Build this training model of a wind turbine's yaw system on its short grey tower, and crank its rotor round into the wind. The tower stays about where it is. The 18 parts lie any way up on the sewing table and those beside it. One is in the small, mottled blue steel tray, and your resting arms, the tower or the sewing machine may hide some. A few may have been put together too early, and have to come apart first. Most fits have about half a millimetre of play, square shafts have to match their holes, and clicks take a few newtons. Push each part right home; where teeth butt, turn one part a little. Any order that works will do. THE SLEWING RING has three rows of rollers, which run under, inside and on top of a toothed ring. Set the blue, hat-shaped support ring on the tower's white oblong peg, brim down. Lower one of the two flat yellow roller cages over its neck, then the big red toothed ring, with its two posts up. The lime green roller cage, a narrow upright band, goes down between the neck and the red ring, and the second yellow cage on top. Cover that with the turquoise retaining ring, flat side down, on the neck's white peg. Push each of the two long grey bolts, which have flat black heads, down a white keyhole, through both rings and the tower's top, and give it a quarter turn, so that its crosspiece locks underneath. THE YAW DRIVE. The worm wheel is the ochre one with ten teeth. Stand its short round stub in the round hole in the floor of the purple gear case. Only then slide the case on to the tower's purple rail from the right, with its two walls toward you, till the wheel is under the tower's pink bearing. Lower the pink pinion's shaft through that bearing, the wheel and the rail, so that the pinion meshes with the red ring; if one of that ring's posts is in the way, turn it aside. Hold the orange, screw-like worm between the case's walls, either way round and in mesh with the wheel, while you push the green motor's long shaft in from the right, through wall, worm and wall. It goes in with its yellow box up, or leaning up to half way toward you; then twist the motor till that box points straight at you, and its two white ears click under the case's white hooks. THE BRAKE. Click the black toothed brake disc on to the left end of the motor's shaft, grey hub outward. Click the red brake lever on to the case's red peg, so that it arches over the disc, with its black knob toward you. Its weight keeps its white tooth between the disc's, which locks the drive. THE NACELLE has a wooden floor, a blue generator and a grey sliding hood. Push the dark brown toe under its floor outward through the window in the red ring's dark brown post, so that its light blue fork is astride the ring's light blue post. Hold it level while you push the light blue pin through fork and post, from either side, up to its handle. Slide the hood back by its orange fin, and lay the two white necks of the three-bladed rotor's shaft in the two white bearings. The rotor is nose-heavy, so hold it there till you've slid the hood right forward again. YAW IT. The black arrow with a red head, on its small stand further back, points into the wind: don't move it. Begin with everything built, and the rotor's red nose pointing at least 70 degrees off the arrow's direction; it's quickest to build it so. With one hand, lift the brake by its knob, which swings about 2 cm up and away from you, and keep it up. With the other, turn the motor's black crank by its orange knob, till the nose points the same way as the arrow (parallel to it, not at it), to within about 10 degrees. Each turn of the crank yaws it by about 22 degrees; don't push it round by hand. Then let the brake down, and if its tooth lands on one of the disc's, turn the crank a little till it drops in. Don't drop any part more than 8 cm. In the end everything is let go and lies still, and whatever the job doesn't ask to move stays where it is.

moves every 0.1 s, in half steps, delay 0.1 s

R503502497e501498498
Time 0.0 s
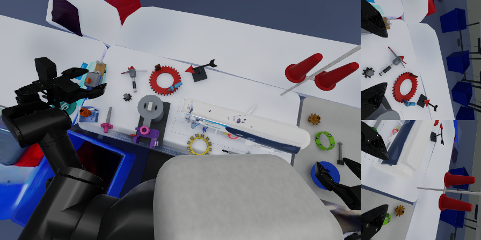C578 R627657253490560580599499514092e567638155 L418661332548560564580499440093e417648220

R509506487496502501500e505490486
R519512472492504500500e511476472
R532516456489506499500e518464458
R540518442485508500500e522450449
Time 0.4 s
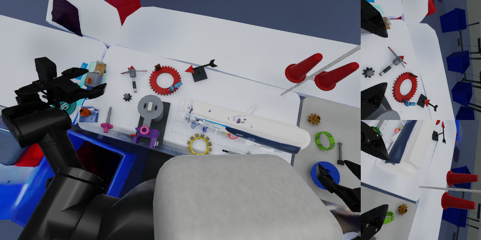C578 R629658250491562578599499512092e569635151 L418661332548560564580499440093e417648220

R548518431484510500500e528436443
R557516425481512499500e535422439
R563512419479512497500e540408440
R567504418477512498500e548396446
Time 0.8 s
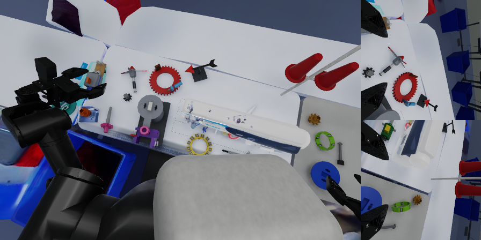C578 R639661237497570572600500505092e575622141 L418661332548560564580499440093e417648220

R570498421477514498500e552386453
R572490429476514496500e557376466
R572486437474514497500e561372480
R572484452477514498500e565370497
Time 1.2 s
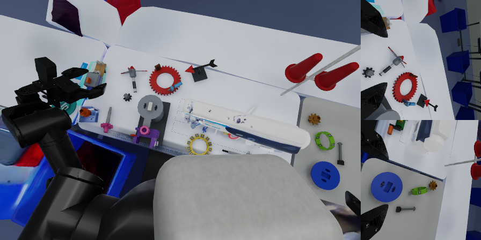C578 R653660224504579561600498495092e585600133 L418661332548560564580499440093e417648220

R570484467477514498500e568374515
R565490481477512498500e570380531
R555496496477512500500e571392547
R547508506480514501500e570404560
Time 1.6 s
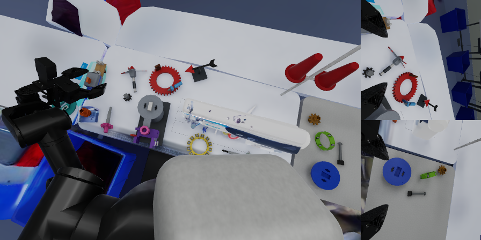C578 R666657220511587548599496485092e599576136 L418661332548560564580499440093e417648220

R540520516480514503500e568420571
R528534519481514505500e566438578
R516548523481514507500e561454581
R507558519481516507500e557470582
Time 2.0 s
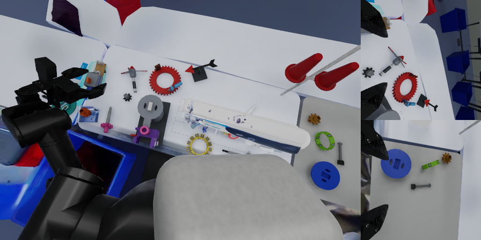C578 R673661224513592536597496475092e612562150 L418661332548560564580499440093e417648220

R498568515482516509500e550486580
R490572509484516508500e544498573
R485574504484516508500e538508566
R479572497484516510500e532516558
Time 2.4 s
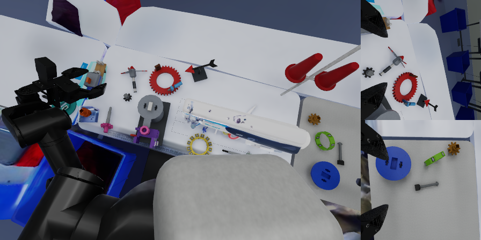C578 R673674228511596524593499464092e622559165 L418661332548560564580499440093e417648220

R477568492486516510500e525520549
R478560487487514507500e520518538
R480548487489510505500e514518529
R485534490493508504500e510514520
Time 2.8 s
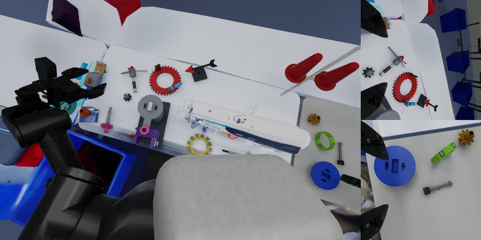C578 R668687226507599514589500454092e627562174 L418661332548560564580499440093e417648220

R492520494495506503500e506508513
R499510496e504504507
hold
hold
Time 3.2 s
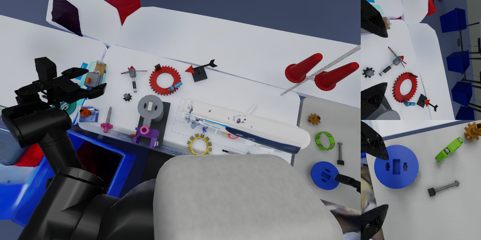C578 R666691225506599511587500451092e628564176 L418661332548560564580499440093e417648220

hold
hold
R499506502500500500468
R499512502500500500468
R499516502500500500472
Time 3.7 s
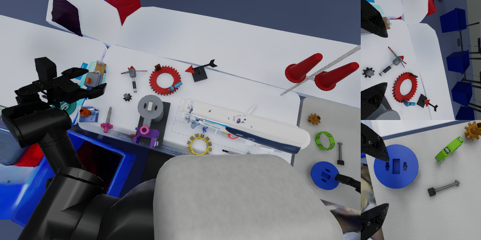C578 R666691226506599511587500451081e628564177 L418661332548560564580499440093e417648220

R500516500500500500486
R500516500
R499516498
R499514498
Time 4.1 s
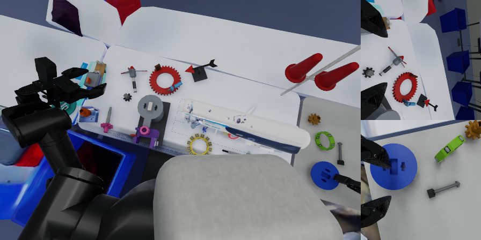C578 R666694226506599512587501451060e629566178 L418661332548560564580499440093e417648220

R501512498
R501512498
R501512498
R501510498
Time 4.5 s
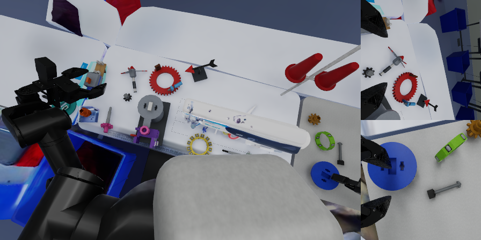C578 R666697227506599512587501451060e629568178 L418661332548560564580499440093e417648220

R501508498
R499508498
R499508498
R502508499
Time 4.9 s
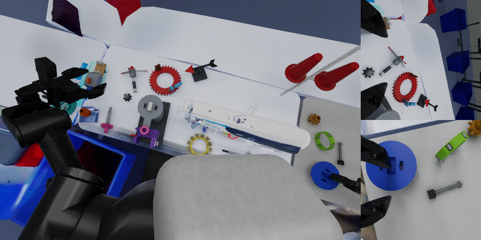C578 R666698227506599512587501451060e630569179 L418661332548560564580499440093e417648220

R502508499
R501508498
R501508498
R501510498
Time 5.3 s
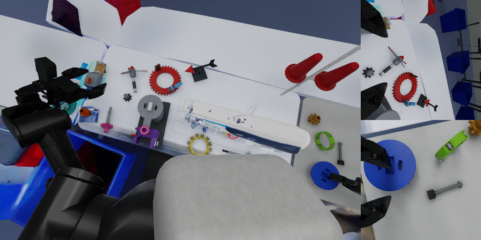C578 R667699227506599511587501451060e630570179 L418661332548560564580499440093e417648220

R500510500
R499508498
R499504498500500500466
R501502498498500501466
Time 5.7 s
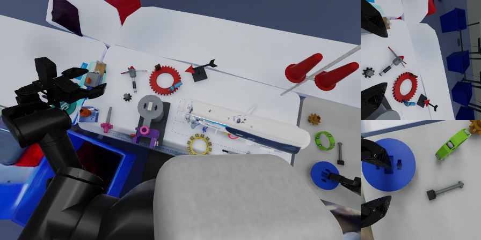C578 R667701227506599512587501451057e630571180 L418661332548560564580499440093e417648220

R501502498498500501473
R500502500500500500487
R499502498500500500487
R499500498500500500487
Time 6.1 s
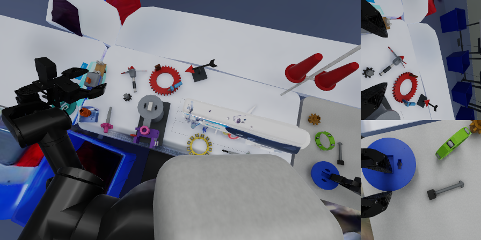C578 R667701227505599511587501451040e630571180 L418661332548560564580499440093e417648220

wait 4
R504478501e497488495
R515414509502502499490e490454484
R527334522506504500490e475416469
R526276528508502498490e461392461
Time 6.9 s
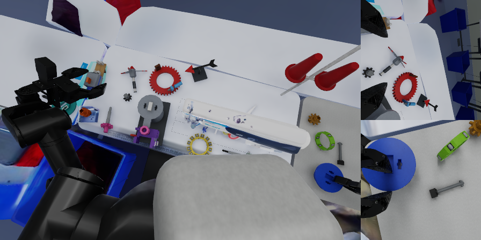C578 R667691226504599510587502450040e628565178 L418661332548560564580499440093e417648220

R509264518505500497490e450392460
R490294511505496495490e450408466
R487364507503496495490e463440477
R491442506e483476492
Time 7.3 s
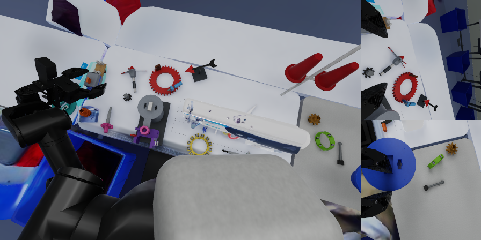C578 R668650227505599512587501450040e620547171 L418661332548560564580499440093e417648220

R497484505
R499496502
R501496502
R501496502
R501496502
R501496502
hold
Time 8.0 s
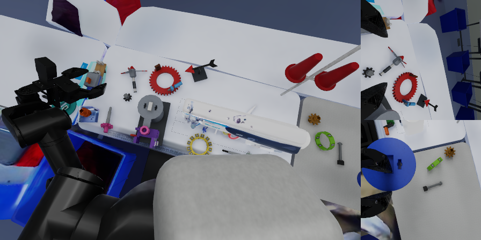C578 R667646227506599512587501450040e619544170 L418661332548560564580499440093e417648220

hold
R488502524505496505490e507510502
R456508582519486518490e521532509
R409506657535474532490e539562521
R363488708549462543490e549586537
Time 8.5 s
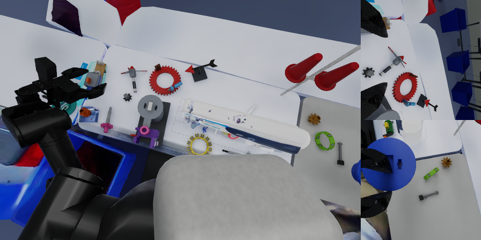C578 R660647238496598520589513457040e621549172 L418661332548560564580499440093e417648220

R328450732559454551490e549600551
R311410722560450554490e545604567
R312378689559450552490e535596578
R332366646554454546490e522582577
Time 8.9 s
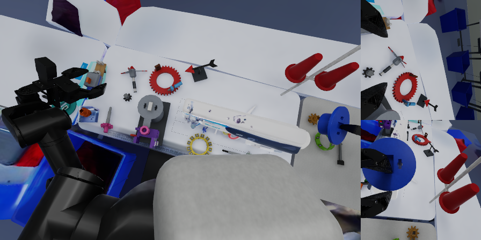C578 R625635280452575546584554499040e630567182 L418661332548560564580499440093e417648220

R369380597540462535490e512560567
R419418555524476521490e506536546
R471464522511490510490e501516520
R495494505
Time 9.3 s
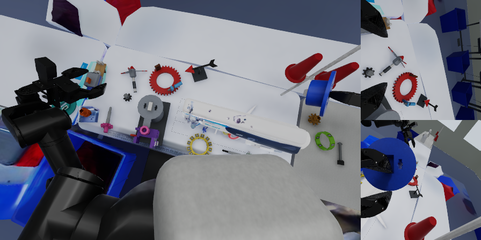C578 R602616297427550547567567532040e633578193 L418661332548560564580499440093e417648220

hold
R499496502
R499496502
R499496502
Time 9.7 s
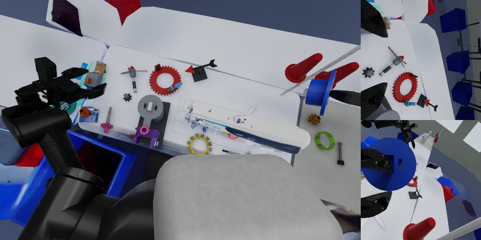C578 R602616298427550547567567532040e633579194 L418661332548560564580499440093e417648220

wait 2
R490502509502498501490e501504504
R465512530510490506490e500522523
R425524553516480514490e498550548
R387536565523472523490e491578569
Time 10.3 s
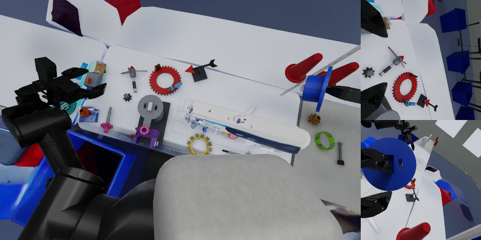C578 R597616302423545546563567539040e632582198 L418661332548560564580499440093e417648220

R354538566531466529490e479598578
R330536553534462534490e464614582
R314528533537460538490e447624580
R312516511538460542490e430624570
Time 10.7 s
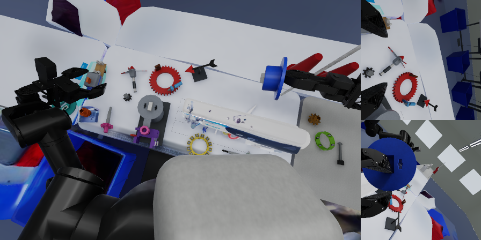C578 R568622315407518532536564568040e627601213 L418661332548560564580499440093e417648220

R323504489538464544490e418618557
R342498476536470540490e414606542
R371494466530476534490e418586528
R405490469524482527490e434562517
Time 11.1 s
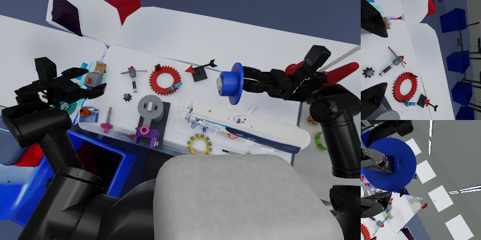C578 R534622312402485509500547588040e612623224 L418661332548560564580499440093e417648220

R445492481515490517490e459536509
R477498492504498507490e482516503
R495502497
R500500500
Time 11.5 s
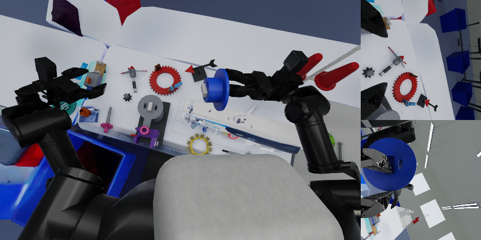C578 R524621309403474501490539592040e604630226 L418661332548560564580499440093e417648220

hold
hold
L518496504502506499500e498500501
L563482512510520499500e497498503
L626462516518540497500e494498508
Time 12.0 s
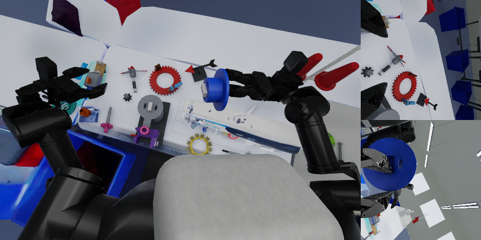C578 R524621309403474501491539592040e604631225 L421660333550559563578500438093e416648220

L685444505525558493500e490496511
L725426484532568487500e489496513
L744412452536572478500e489496511
L739400418536572472500e487494512
